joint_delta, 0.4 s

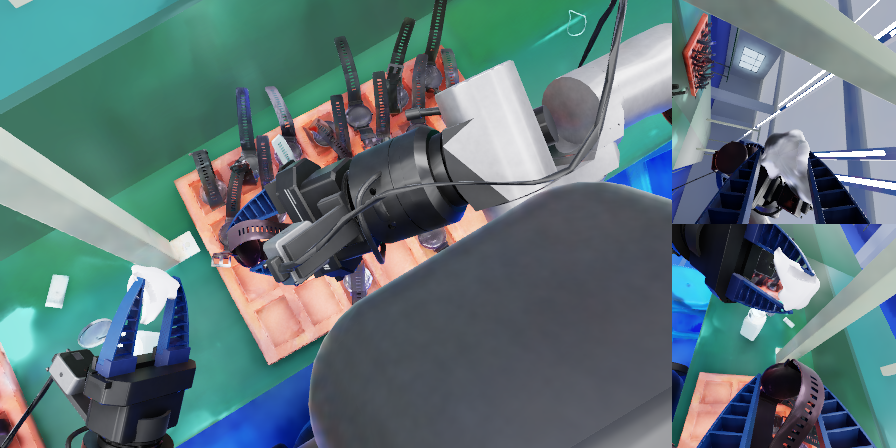R joints -47 -61 46 -147 128 -52 82, 274 46 301, 26 77 -58, 91 -1 41, 44. L joints 38 28 1 -128 -34 -46 -85, 272 146 333, 70 -66 26, 13 48 87, 42. Camera 129 26 897, 19 -12 -97, -52 -86 0

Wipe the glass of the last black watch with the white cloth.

R678286410548362442543456 L500500500500500500500458
